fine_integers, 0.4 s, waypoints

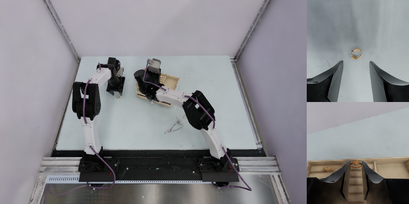R 484 -2 168, 91 -38 -15, -38 -92 1, 20. L 428 251 40, 24 -3 -97, -13 -99 0, 46. Camera -181 14 952, 51 1 -86, 0 -100 -1
48378,-218,16818,21621,-4274,18554,2027,42820,25133,4008,30945,-2001,3807,4564

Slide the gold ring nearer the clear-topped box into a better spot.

47916,-144,16760,22041,-4332,18434,1012,43330,25052,3077,31178,-1920,2673,4608
